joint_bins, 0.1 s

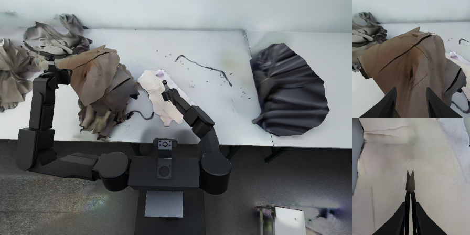R joints -58 -1 59 -44 -46 -9 50, 650 39 76, 52 28 -81, 48 -88 0, 13. L joints 71 -81 -39 91 84 5 -60, 474 514 499, 88 -4 -46, -5 -100 0, 38. Camera -175 -47 1194, 50 1 -87, 2 -100 0

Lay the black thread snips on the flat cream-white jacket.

127 124 128 141 128 135 120 0 128 128 128 128 128 128 128 103
